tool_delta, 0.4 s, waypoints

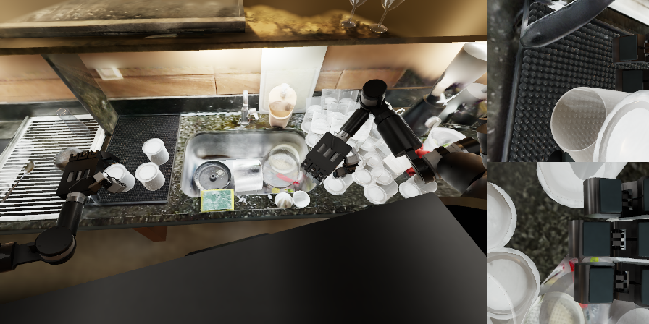R 334 726 398, 37 91 21, 92 -38 3, 0, tips -114 -76 121, -84 -79 106, -55 -88 105, -34 -107 99. L -474 706 374, 14 99 3, -74 8 67, 56, tips -107 55 138, -133 142 133, -94 145 134, -66 157 127. Base. Head -14 57. Camera 767, 0 84 54, 100 0 0

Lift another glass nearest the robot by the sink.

R505501453500500499500t499501501i500500500r500500500 L500500500500500500498t500499500i500500501m500500500r500500500 B500500500 E500499
